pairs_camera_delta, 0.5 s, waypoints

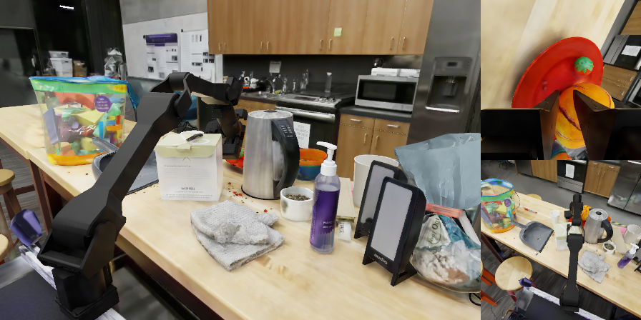R -3 -44 1000, 25 56 79, 17 -83 54, 18. Camera 362, -1 -95 -33

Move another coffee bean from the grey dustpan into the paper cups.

position x=-40 y=-128 z=-49 rotation rx=+11.0 ry=-2.6 rz=-7.1 grip=+1
